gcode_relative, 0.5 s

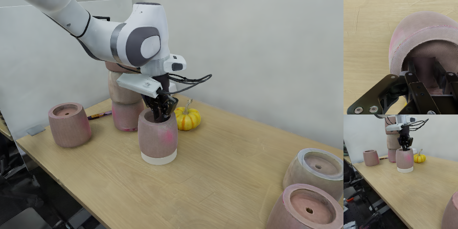R 559 30 159, 8 -1 -100, 2 100 -1, 31. Camera 76 -368 556, 69 50 -52, 59 -81 0

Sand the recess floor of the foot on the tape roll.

G91 G1 X0.7 Y20.0 Z-3.1 A0.0 B0.0 C0.0 S0.0
